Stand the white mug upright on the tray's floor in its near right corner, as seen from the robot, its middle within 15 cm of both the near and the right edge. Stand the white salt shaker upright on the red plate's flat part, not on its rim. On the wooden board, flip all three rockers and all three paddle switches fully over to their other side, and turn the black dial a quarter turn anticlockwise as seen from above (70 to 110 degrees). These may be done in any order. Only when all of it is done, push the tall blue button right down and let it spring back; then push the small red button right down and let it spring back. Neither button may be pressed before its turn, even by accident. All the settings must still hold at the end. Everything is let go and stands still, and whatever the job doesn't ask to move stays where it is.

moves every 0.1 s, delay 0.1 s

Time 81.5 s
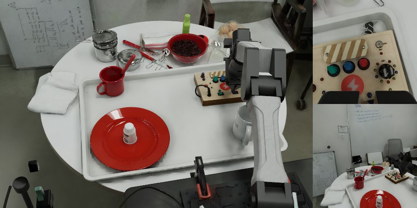C547 R568726481505589546600498494000

R510459504505503502500
R500462504505501501500
R490470503504499501500
R478480501502497501500
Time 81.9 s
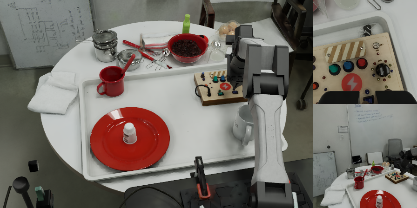C547 R569721480505588547600498493000

R473488501501496501500
R470489501501496501500
R479489501501497501500
R488493500
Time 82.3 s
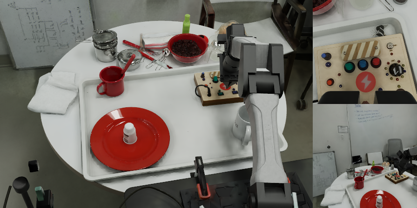C547 R561721480502588547600498499000

R495497499500500501500
R498499499
R499500500500501501500
R500502500
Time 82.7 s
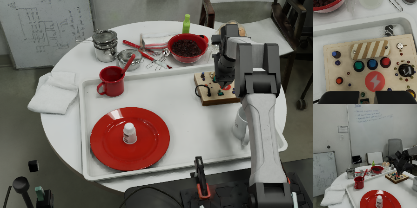C547 R558721480501589546600498501000

R501505499499502501500
R501508499
R501511499498502501500
R501509499
R501505500
hold
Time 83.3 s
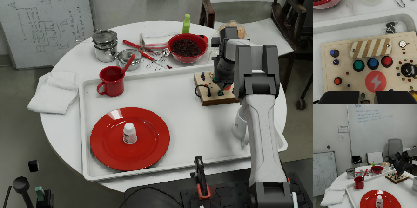C547 R558724480501589545600498501000

hold
hold
hold
R500507496498501501500
R500516492496501501500
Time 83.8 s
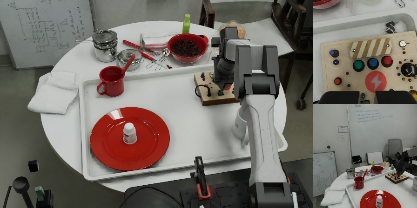C547 R558724480501589545600499500000

R500520490495500501500
R500520489495500501500
R503518490496501501500
R505518490496501501500
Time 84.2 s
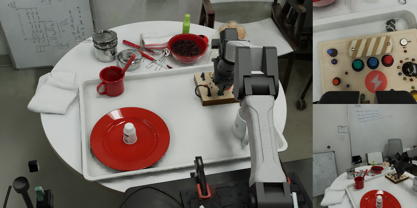C547 R558726479501590544600499500000

R508518490496502501500
R510517491496502501500
R513517491496503501500
R517517492496503501500
R516517492497503500500
R516517492497503499500
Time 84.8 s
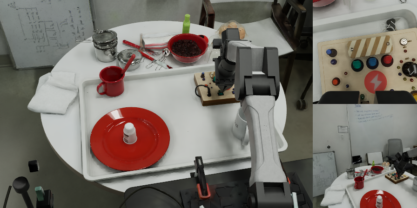C547 R558726479499590544600501499000

R508508495498502499500
R499498498500500499500
R493485501502499499500
R492473503504498499500
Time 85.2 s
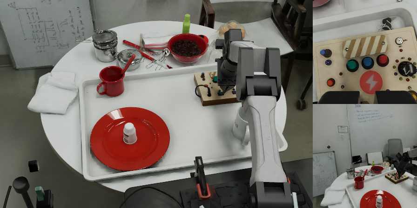C547 R560726479500590544600501498000

R492466502504498499500
R491459503505498499500
R493450509508498499500
R497445512509499499500
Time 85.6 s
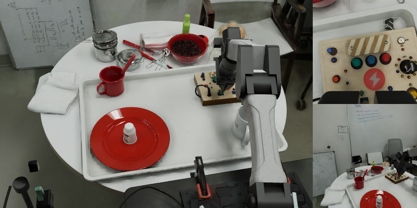C547 R558723479500590544600501499000

R502454509509500499500
R506466504508500499500
R509478496508499499500
R511484494509497499500
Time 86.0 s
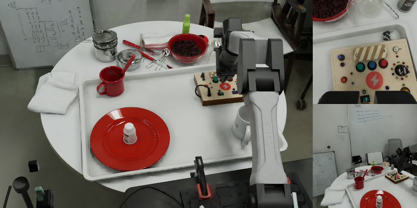C547 R557715480499587549600501500000

R514484492512496500500
R519478496517495500500
R521472498521495500500
R520468504523494499500
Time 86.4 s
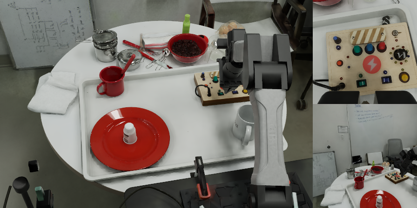C547 R560719470498587549600502502000

R515467510522494499500
R511468513520494499500
R509471512518494499500
R508473508515495499500
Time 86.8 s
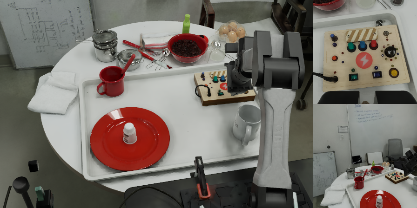C547 R565717468495580560600502505000

R509475505514496499500
R508476505512496499500
R508476505512497499500
R509476504511497498500
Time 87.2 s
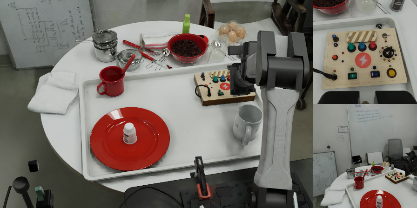C547 R566717466493576564600502508000

R508476504511497498500
R507476505509497498500
R505476507508498499500
R504477507507498499500
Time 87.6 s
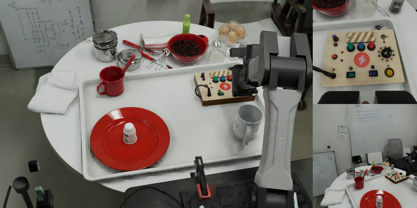C547 R567716465492574567600502509000

R504478506507498499500
R504478506507499499500
R504480506506499499500
R503487505504500499500
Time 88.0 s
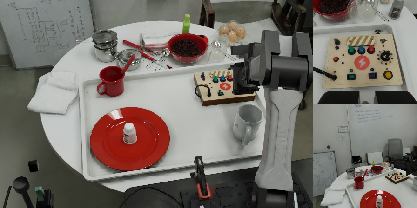C547 R568713466492571570599502510000

R501497501
R500504497
R499507495
R499506496
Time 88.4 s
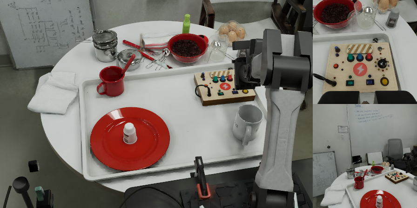C547 R568709468492568573599500511000

R499505497
R499504498
R500504498
R499504498
R500504498
R500504498
R493504506
R487504513
R481503526500500500500
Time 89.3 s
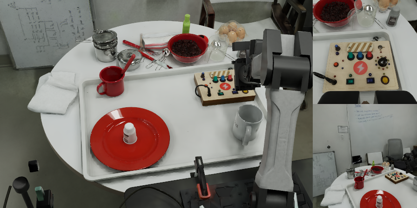C547 R568710468492569572599500511000

R474503536502501500500
R473504535
R474506534
R476507533499503501500
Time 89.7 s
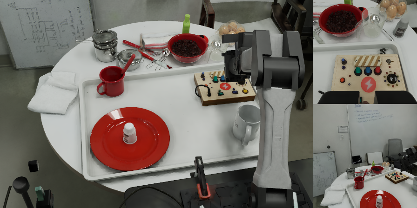C547 R560709479491567574599499513000

R477508535499504501500
R483509523499504501500
R481510523498503501500
R479511525498503501500
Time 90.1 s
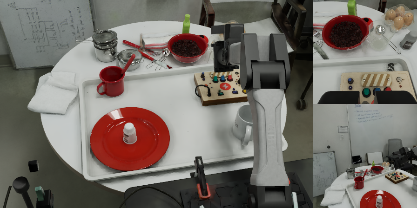C547 R554708490492565575599499512000

R480510528498503501500
R478510526498503501500
R478512521497503501500
R485513514497503500500
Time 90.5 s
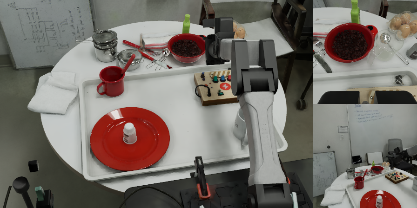C547 R548708500492563577599499511000

R489520506495502500500
R492526501494502500500
R496530499494502500500
R497530495494502500500
